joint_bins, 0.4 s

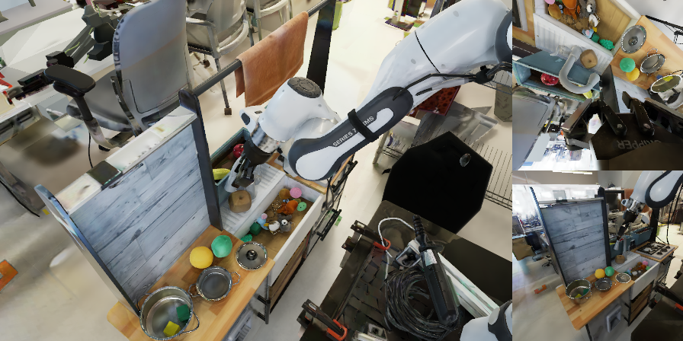R joints -47 44 42 -115 -41 167 -11, 682 -5 238, 39 22 -90, -51 86 -1, 45. Camera 272 441 933, 41 -53 -74, -79 -61 0

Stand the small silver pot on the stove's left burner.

153 120 111 119 125 131 148 135
